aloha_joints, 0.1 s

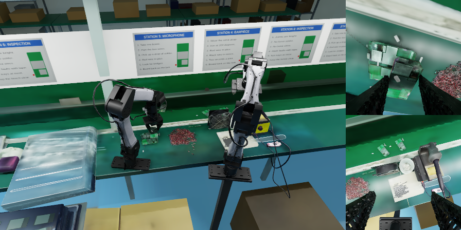R joints -14 77 99 -84 -6 -11, 277 -301 303, 47 0 -88, -2 -100 -1, 94. L joints -22 84 53 -59 0 -53, 213 170 57, -1 1 -100, 50 -86 -1, 51. Camera -668 -41 902, 77 9 -63, 11 -99 0
[-0.381, 1.465, 0.918, -1.033, -0.003, -0.918, 0.54, -0.242, 1.343, 1.720, -1.462, -0.108, -0.199, 1.00]

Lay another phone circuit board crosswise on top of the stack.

[-0.376, 1.472, 0.838, -0.927, -0.002, -0.939, 0.38, -0.242, 1.343, 1.720, -1.462, -0.108, -0.199, 1.00]
